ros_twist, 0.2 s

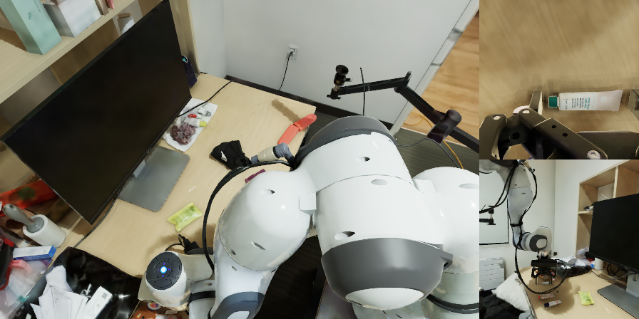R 470 194 3, 0 -1 -100, -90 44 0, 88. Camera 279 276 921, 23 -52 -82, -91 -40 0

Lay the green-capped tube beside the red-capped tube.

twist: {linear: {x: 0.000, y: 0.000, z: -0.002}, angular: {x: 0.00, y: 0.00, z: 0.00}}
gripper: {position: 0.088}
